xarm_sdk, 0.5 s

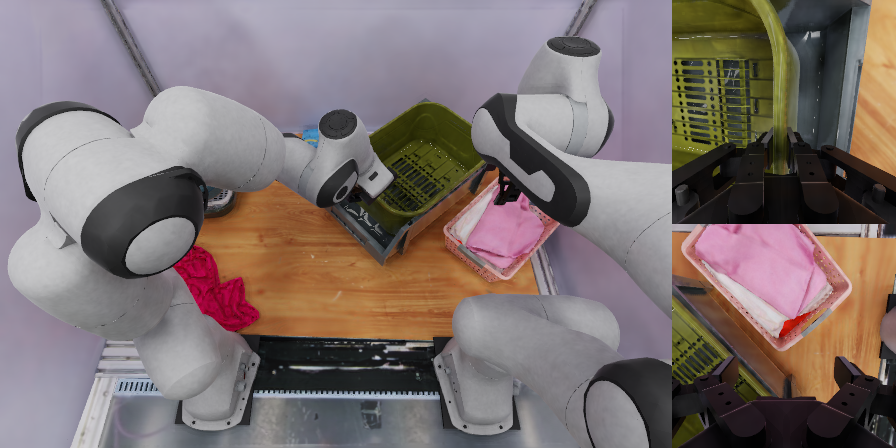R 319 -321 303, 0 -2 -100, -100 -1 0, 85. L 390 -59 173, 22 -24 -95, -63 71 -32, 9. Camera -161 10 953, 50 2 -86, 1 -100 -1
right.set_servo_cartesian([319.4, -321.2, 302.9, 179.8, -1.2, -89.3])
right.set_gripper_position(850)
left.set_servo_cartesian([390.0, -58.9, 173.1, -161.3, 0.2, -138.4])
left.set_gripper_position(89)

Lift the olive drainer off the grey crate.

left.set_servo_cartesian([400.9, -76.6, 170.0, -161.4, 0.1, -136.6])
left.set_gripper_position(0)
